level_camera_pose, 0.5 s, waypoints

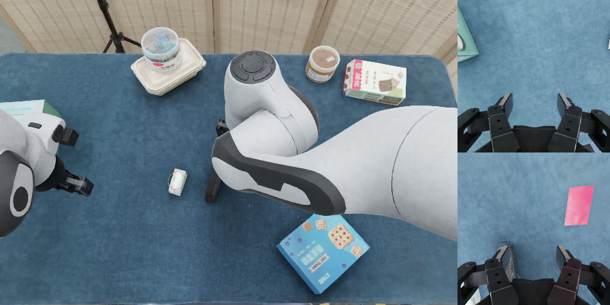R 46 736 293, 2 100 -1, 93 -2 -36, 60. L -329 675 178, 0 100 0, 97 0 -24, 58. Camera 827, 1 93 36, 100 -1 0
R512684323502600499593498464060 L418669295500600500597500476058

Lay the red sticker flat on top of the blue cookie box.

R530686327500600500591500459060
